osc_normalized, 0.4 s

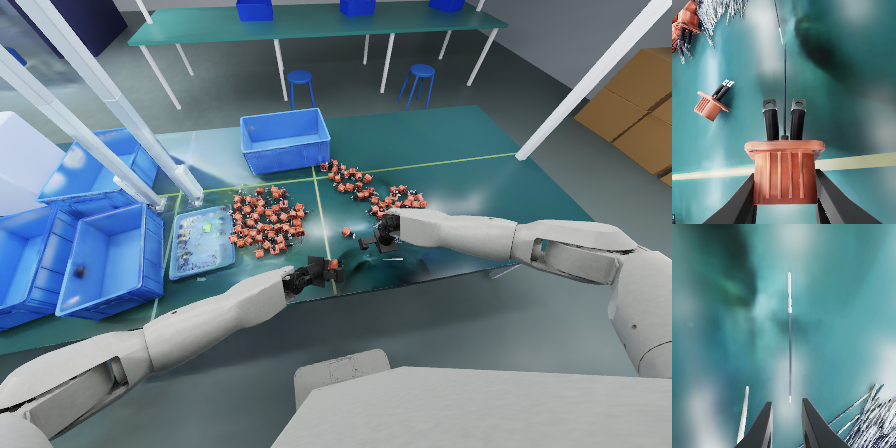R 520 -232 44, 0 1 -100, 100 1 0, 17. L 472 -6 97, 40 -62 -67, -79 14 -60, 32. Base. Head -12 57. Camera 170 45 852, 53 -12 -84, -20 -98 2

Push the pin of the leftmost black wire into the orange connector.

[0.004, -0.020, -0.052, -0.029, 0.004, 0.015, 0.61, 0.000, 0.000, 0.000, 0.000, 0.000, 0.000, 1.00, 0.000, 0.000, 0.000, 0.000, 0.000]
